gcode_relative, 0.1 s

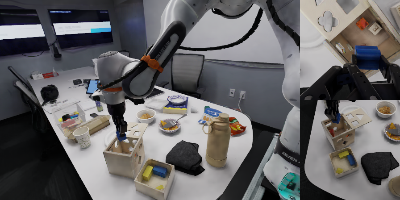R 546 289 212, 12 -1 -99, -98 18 -12, 40. Camera 32 516 603, 71 -57 -42, -66 -75 -10

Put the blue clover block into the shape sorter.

G91 G1 X2.8 Y0.3 Z0.5 A0.0 B-0.1 C-0.6 S0.0
